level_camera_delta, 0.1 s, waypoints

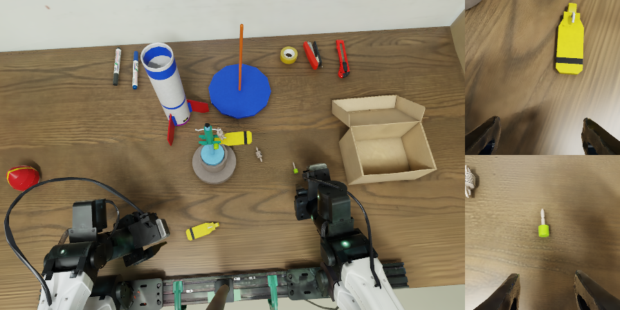R 188 775 193, -13 71 69, 98 0 19, 36. L -188 768 75, 55 79 28, 39 5 -92, 53. Camera 835, 0 94 34, 100 0 0

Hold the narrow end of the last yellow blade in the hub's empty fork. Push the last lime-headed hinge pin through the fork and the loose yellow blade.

R500500500499499500499 L526499483498506481501
